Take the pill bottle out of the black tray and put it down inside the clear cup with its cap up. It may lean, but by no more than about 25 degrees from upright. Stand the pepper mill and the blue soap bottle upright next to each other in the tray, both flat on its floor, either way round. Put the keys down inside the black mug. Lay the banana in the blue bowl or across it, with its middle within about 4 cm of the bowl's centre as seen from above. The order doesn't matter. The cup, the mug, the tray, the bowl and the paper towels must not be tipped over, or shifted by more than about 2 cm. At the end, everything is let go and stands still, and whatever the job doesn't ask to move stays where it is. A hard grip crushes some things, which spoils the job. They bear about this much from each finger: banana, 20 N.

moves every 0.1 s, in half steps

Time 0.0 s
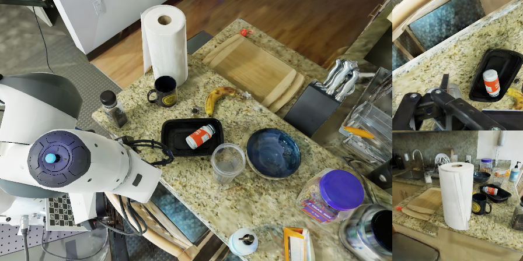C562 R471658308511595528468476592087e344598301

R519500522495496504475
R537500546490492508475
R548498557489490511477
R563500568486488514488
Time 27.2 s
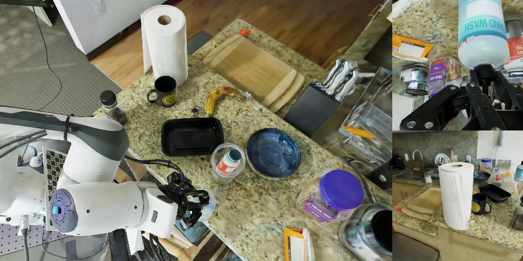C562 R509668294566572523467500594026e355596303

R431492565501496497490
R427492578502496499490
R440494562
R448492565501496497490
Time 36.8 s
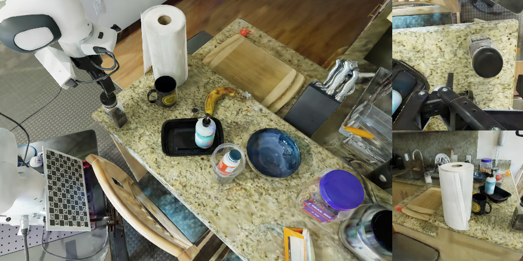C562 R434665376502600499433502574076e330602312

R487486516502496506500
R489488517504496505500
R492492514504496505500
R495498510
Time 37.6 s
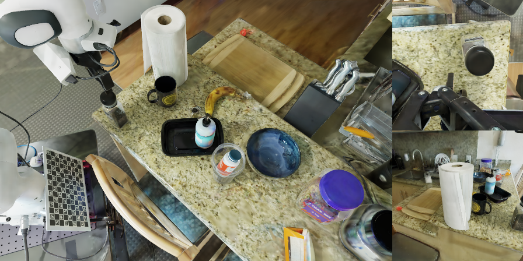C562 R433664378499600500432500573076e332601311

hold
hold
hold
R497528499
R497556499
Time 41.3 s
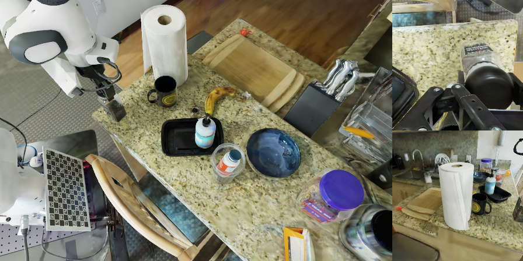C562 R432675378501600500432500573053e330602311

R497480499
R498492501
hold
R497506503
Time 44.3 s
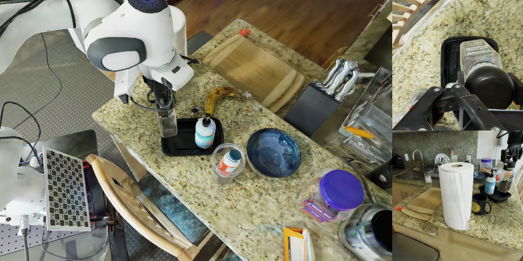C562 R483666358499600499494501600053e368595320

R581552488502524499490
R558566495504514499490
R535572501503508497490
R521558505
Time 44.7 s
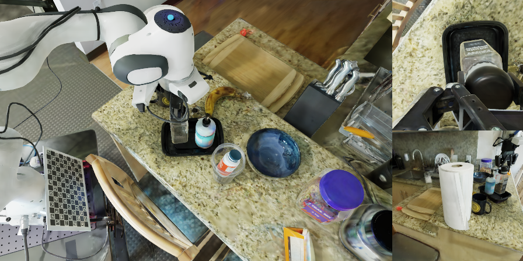C562 R491675357498600500502500600053e377596320

R510550503
R503544501
R501540502
R499536503
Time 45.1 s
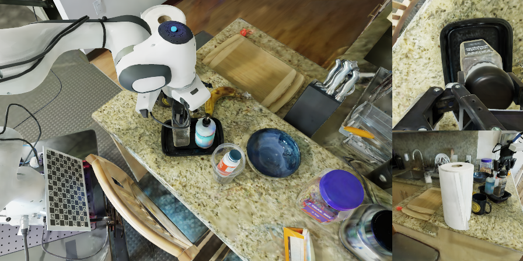C562 R492681357498600500503500600053e379596320

R499532503
R499528503
R499526503
R500524504
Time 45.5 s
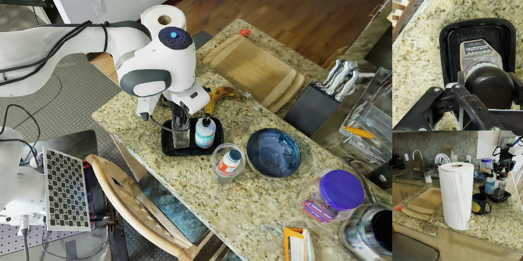C562 R492684357498600500503500600053e379596320

R501526504
R501522504
R500516504
R500512504
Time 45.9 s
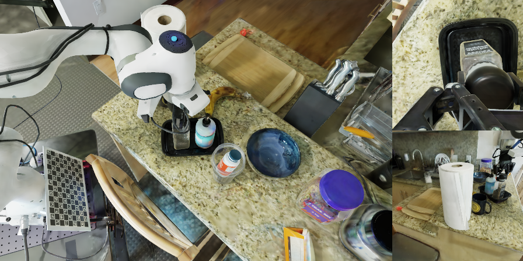C562 R492686357498600500503500600053e380596320

R500508504
R500506504
R500506504
R497506503
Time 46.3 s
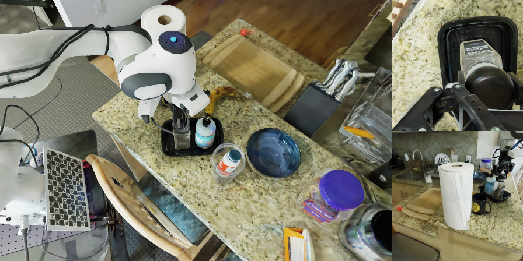C562 R493687357499600500503500600053e380596320

R496504501
R494504500
R496504500
R496504500
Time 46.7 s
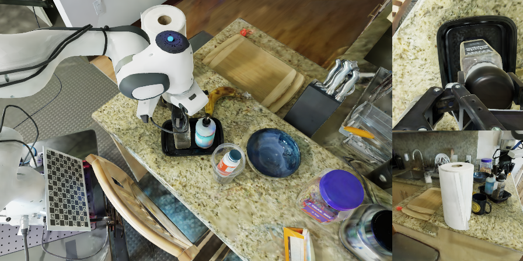C562 R492687357501600500503500600053e379596321

R497504499
R497504499
R497504499
R497504499
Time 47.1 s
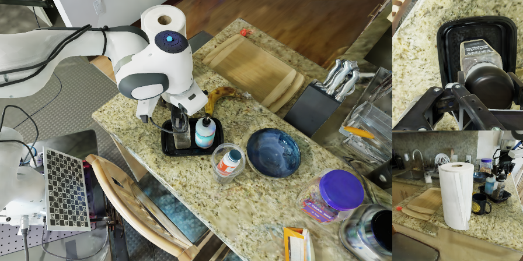C562 R492687357501600500503500600053e378596321

R497504499
R497504499
R497504499499500503519
R497504499499500503519
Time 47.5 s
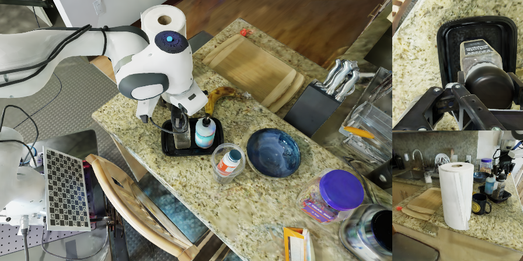C562 R492687357501600500503500600057e378596321

R497504499499500503519
R502500499501500502511
R507492502
R509490501
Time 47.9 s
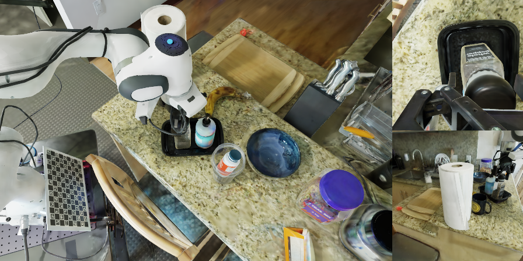C562 R491688357500600500503500600072e378596321

R508490503
R508490503
R505492502
R503496501
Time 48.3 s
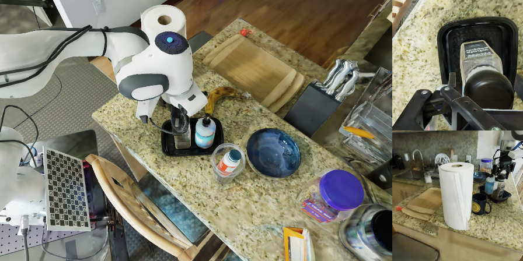C562 R492687357501600500503500600072e378596321

hold
hold
R498466501
R498430501
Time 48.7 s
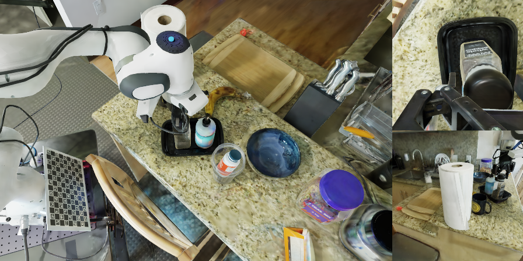C562 R492687357500600500503500600072e379596321

R498398516503496501500
R495380532504490500500
R488420558506482500478
R484464581508474499478
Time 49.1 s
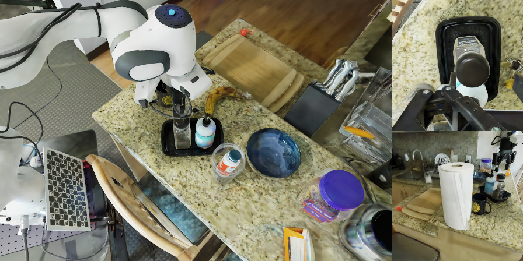C562 R492671362500600502499498600065e378596321

R481506595509470501480
R486520574507476502490
R495528575509474501500
R503530578511472500500
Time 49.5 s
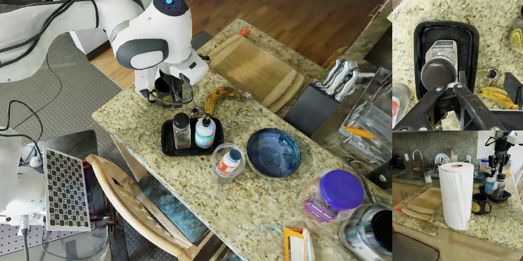C562 R489673373497600505486495599050e380597322

R506532592512470498500
R508526574509476496500
R519530576512474498500
R531532578514468497500
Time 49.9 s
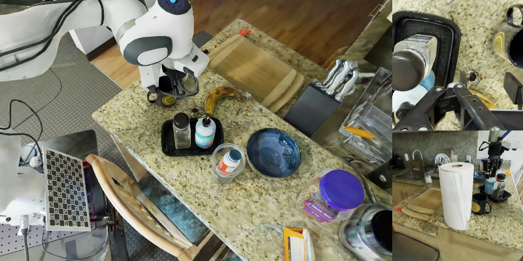C562 R489678383495600508474491596050e385598324

R536532576514468497500
R554538573516464498500
R568542570516462498500
R571538562516466498500
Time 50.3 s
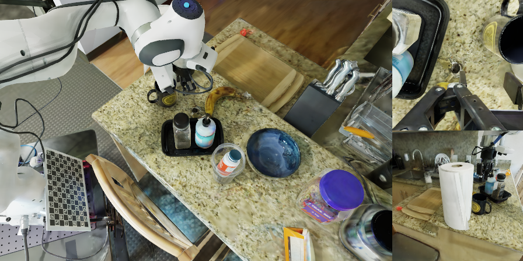C562 R495683391493599513458485590050e393601326

R584538555516466498500
R591536551516466498500
R595534547516464498500
R601534540514464499500
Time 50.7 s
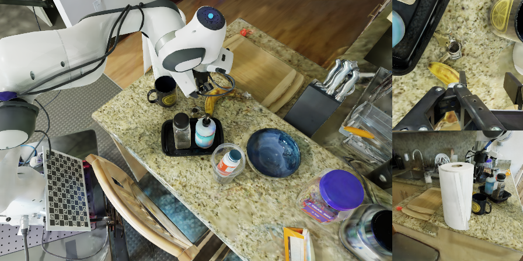C562 R506689397490598518444479580050e406608328

R598532531513468499500
R590526523511470500500
R581520516508474499500
R558512512506482498500
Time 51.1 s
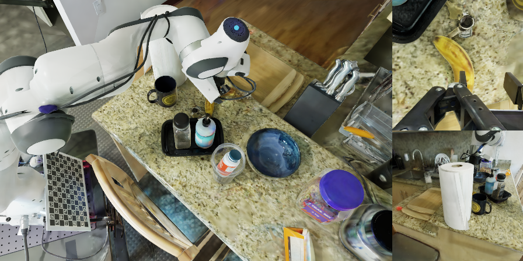C562 R518693399486596523435474571050e418617329

R549508509503484497500
R542504507501486497500
R537502507501486497500
R533504508500488496500
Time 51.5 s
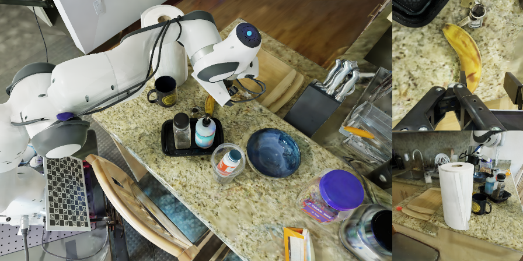C562 R523695399485596525432472567050e424623330

R530506510500488496500
R526506511499488496500
R525504510499488496500
R525504510499490496500
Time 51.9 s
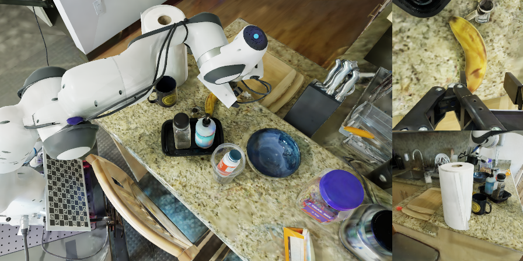C562 R526696399484595526429471564050e427628331

R521502509499492496500
R516502509499492496500
R510500509496494495500
R505498509496494495500
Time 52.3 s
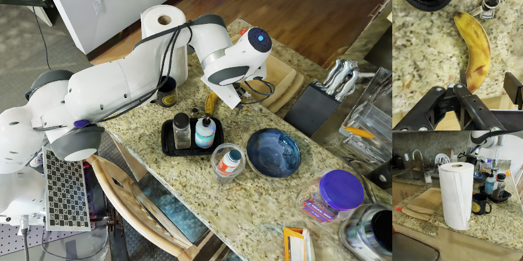C562 R528696399483595526428470563050e429631332

R504496509496496495500
R503496507496496495500
R502498506
hold
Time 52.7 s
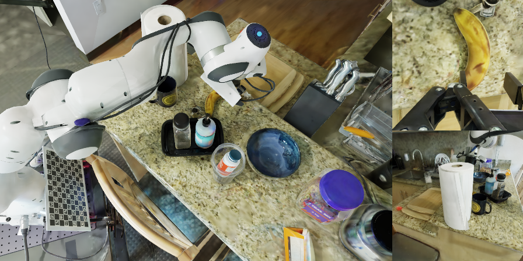C562 R528696401484596525427472562050e429631333

hold
R501502497
R502502495
hold
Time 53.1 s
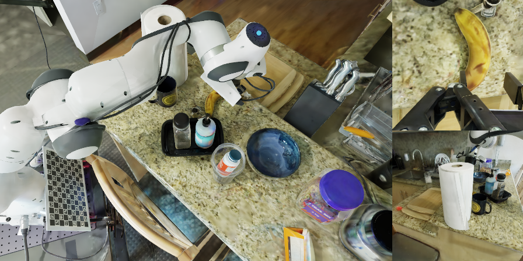C562 R528696400484596524426473562050e429631333

hold
hold
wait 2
R490526513496498506500
R483552524489498511500
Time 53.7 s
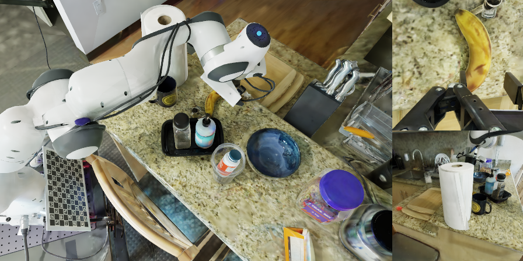C562 R528697401483596523426472562050e430632334

R484556525487498511500
R487572527490500508500
R490580523493502505500
R492566514496504501500
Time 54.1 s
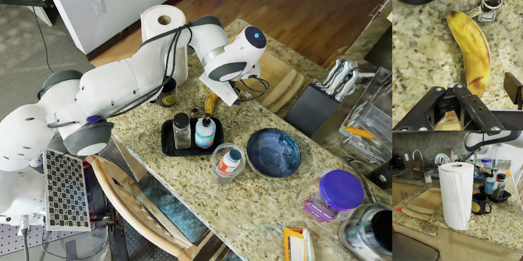C562 R524708405478596518426471561050e432637337

R498548507
R500534504499506498500
R501518502499506498500
R501510502499506498500
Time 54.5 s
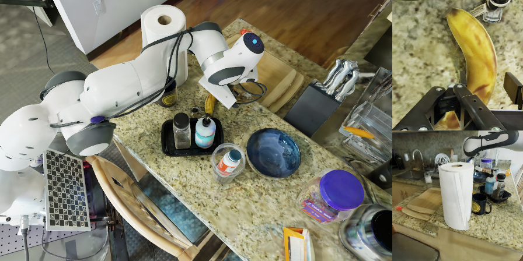C562 R524713405477596518426471561050e432638338

R503506501499506496485
R503504501499506496485
R503504501499506496487
R503504501499506496500
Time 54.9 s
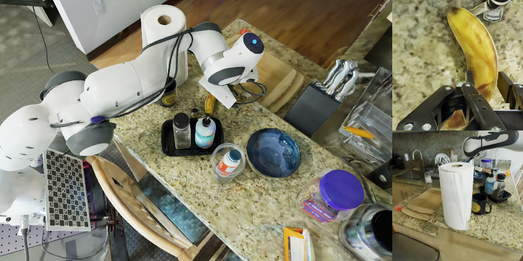C562 R524713406478596518426471561034e432638338

R500504500
R497500497
R494498496
R494496496
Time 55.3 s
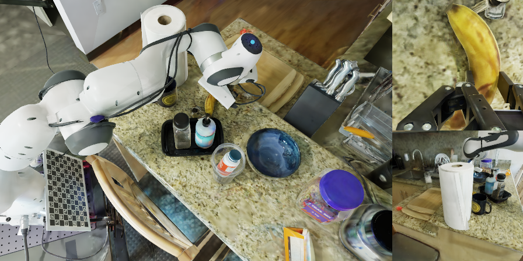C562 R525714406479596518427473563034e432638338

R494496496
R497496497
hold
R498512501
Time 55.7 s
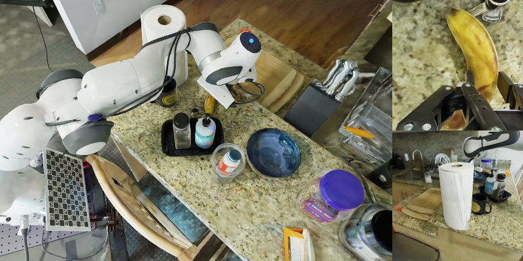C562 R524713405479596517427473563034e431636338

R497526503
R494536507
R491544510
R491536510
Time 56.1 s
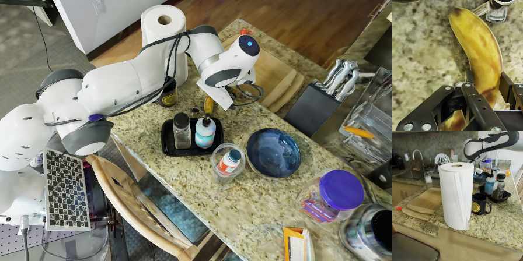C562 R524716406480596517427474563035e431636337

R493530509
R492528507
R494526507
R496524506
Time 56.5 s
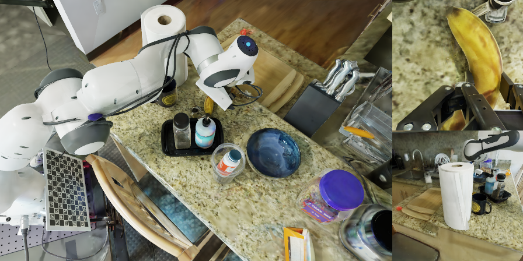C562 R523717406480597517427474563035e431635337

R496522506
R498502505
R499482503
R499446503
R499410503
R499382503
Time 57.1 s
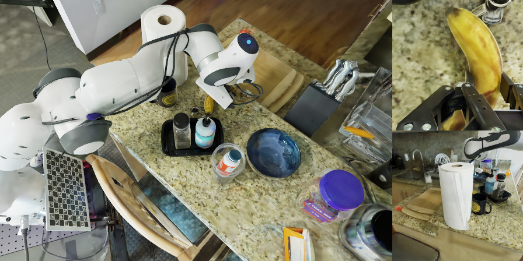C562 R523713405480597517427474563035e430635337

R500366506
R501396508
R500434511
R500468511
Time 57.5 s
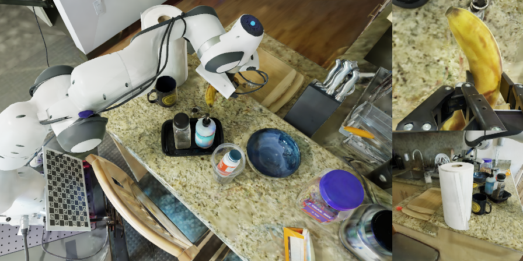C562 R523699405481597517427475563035e429633338

R499486509
R500490506
R501490508
R505486509
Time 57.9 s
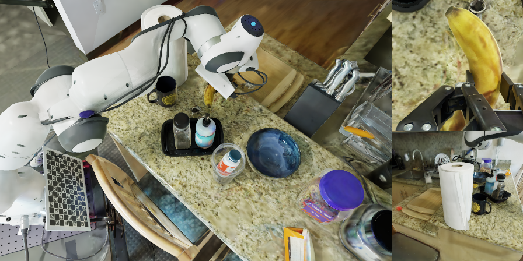C562 R522700405479596516427474563035e429634338

R510482509
R514478508
R512478504
R509482501
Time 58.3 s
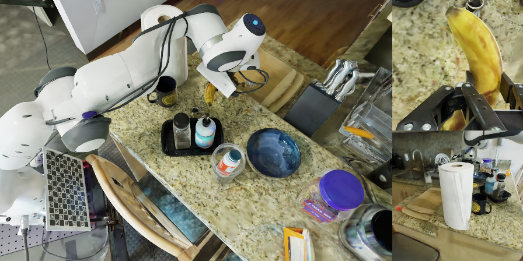C562 R523699406479596517427473563035e430636339

R504490500
hold
hold
R499504498
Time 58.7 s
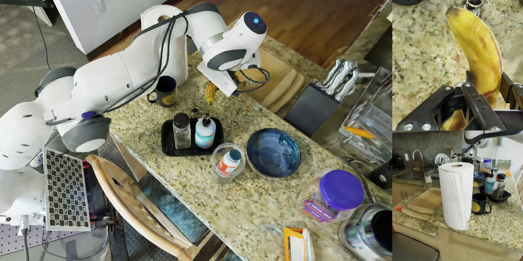C562 R523697406479596518427473563035e430636339

R499504498
hold
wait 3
R507486474497494497500
R516472449493490494500
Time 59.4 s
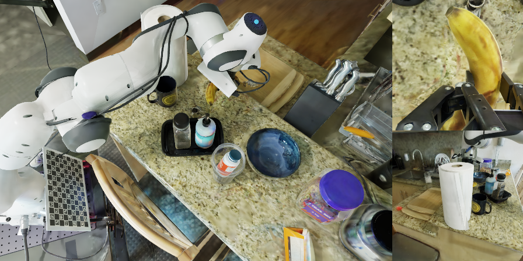C562 R524698405479596517427473563035e430636339

R516468442493488492500
R521460427489484489500
R523456416487482488500
R524452407484480487500
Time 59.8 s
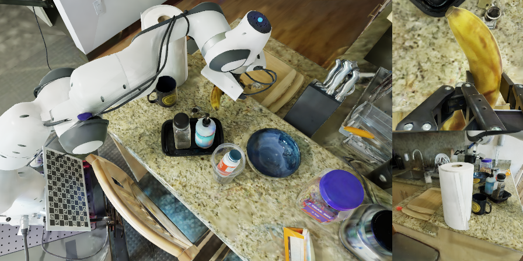C562 R527693397483598513423479560035e430634337

R529452403484480487500
R530456400484478487500
R532458400484478487500
R534466401484478487500
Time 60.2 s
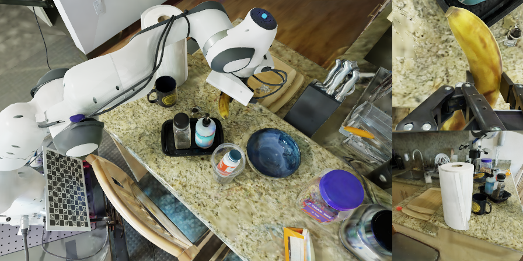C562 R532687383488599505417488554035e430632335

R536470400484476487500
R539472401484476487500
R544480403482476486500
R549486406482476486500
